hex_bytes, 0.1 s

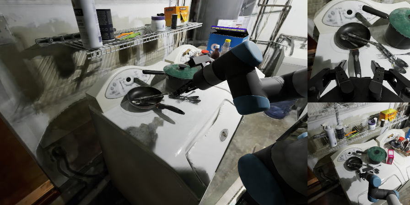R 129 324 536, -46 73 50, 77 6 64, 60. Camera 478, 1 58 81, 100 -2 0

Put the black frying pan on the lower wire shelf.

7F07F983481C82A7CE561
